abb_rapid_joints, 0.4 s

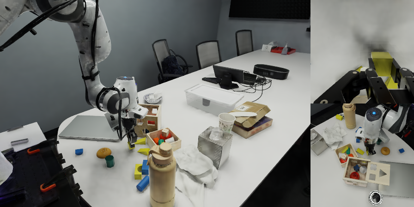R joints 0 49 1 -121 -12 170 25, 526 31 40, 0 0 -100, 25 97 0, 29. Camera 126 -650 646, 57 69 -44, 77 -64 -1
MoveAbsJ [-0.2,48.6,1.3,-121.2,-12.1,170.3,25.3], vmax, fine, tool0;
g_MoveTo 29.2;

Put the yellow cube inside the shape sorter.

MoveAbsJ [-1.5,35.0,4.1,-124.8,-14.0,159.4,19.2], vmax, fine, tool0;
g_MoveTo 0.3;
